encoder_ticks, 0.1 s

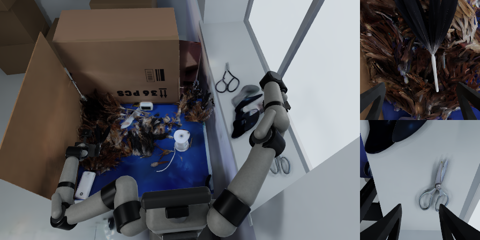R joints -105 39 -115 -41 61 70 -70, 386 -465 415, -9 0 -100, 4 -100 0, 44. L joints 9 70 12 -107 49 51 -17, 444 462 141, 49 -4 -87, -18 -98 -6, 84. Camera -136 -5 1282, 53 -4 -85, -9 -100 -1
856,2487,738,1582,2737,2849,1255,44,2145,2842,2182,832,2601,2631,1853,84

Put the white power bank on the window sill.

856,2487,738,1582,2737,2849,1255,44,2357,2857,2377,741,2653,2626,1893,86
